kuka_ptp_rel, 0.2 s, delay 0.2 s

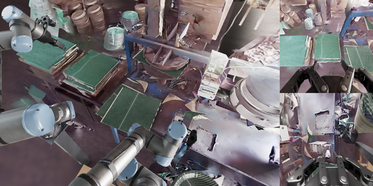R joints -96 -60 -150 -35 93 84, 317 -466 176, 42 0 -91, -91 0 -42, 37. L joints -45 -53 -110 -85 71 41, 370 370 462, 48 2 -88, 1 -100 -2, 88. Camera -128 -456 1061, 54 29 -79, 47 -88 0

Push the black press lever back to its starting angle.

R: PTP_REL {A1 0.32, A2 -0.98, A3 1.41, A4 -1.91, A5 -0.28, A6 0.24}
R: GRIP(37.3)
